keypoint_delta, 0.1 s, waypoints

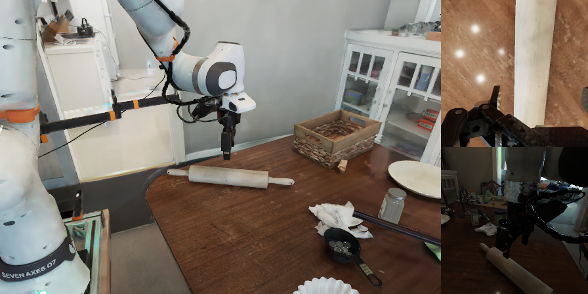R 24 450 783, 0 100 0, 17 0 99, 89. Camera 573, 0 48 88, 100 1 0

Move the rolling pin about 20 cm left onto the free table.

done
